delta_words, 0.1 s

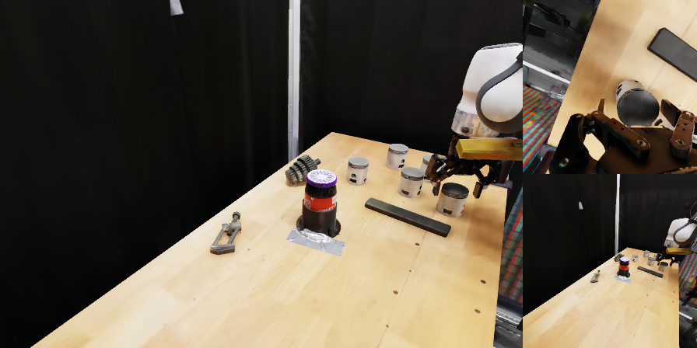R 466 429 647, 2 100 1, -98 2 18, 88. Camera 475, -1 48 88, 100 3 0

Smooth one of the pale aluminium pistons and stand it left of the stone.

R left 3 down 2 near 2 tipnear 1 tipleft 1 close 11
